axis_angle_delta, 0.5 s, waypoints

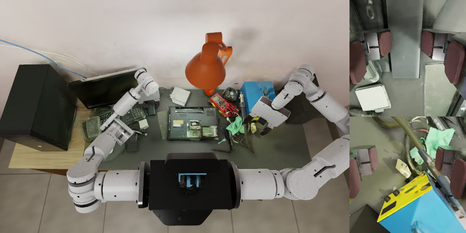R 350 -436 185, -2 0 -100, 65 76 -1, 101. L 577 227 14, 5 0 -100, 12 -99 1, 51. Camera -47 45 1338, 38 1 -93, -1 -100 -1

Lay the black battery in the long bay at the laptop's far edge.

right position: 0.0 0.0 0.0; rotation: 0.29 0.13 -0.95 0.1
left position: -0.1 -0.1 -0.1; rotation: -0.42 0.25 -0.87 0.2; gripper: 4.4
